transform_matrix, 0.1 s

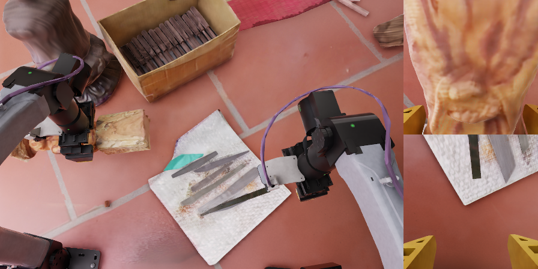R 224 -237 150, -3 5 -100, 95 32 -2, 57. L 288 258 109, -1 1 -100, 98 18 -1, 79. Camera 49 -37 793, 37 2 -93, 9 -100 1
right matrix: -0.323 0.946 -0.034 0.224 0.944 0.324 0.053 -0.237 0.061 -0.015 -0.998 0.150; gripper: 0.057
left matrix: -0.184 0.983 -0.008 0.288 0.983 0.185 0.012 0.258 0.014 -0.006 -1.000 0.109; gripper: 0.079

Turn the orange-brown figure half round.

right matrix: -0.323 0.946 -0.034 0.224 0.944 0.325 0.053 -0.237 0.061 -0.015 -0.998 0.150; gripper: 0.058
left matrix: 0.040 0.999 -0.009 0.267 0.999 -0.040 0.008 0.231 0.008 -0.009 -1.000 0.111; gripper: 0.038
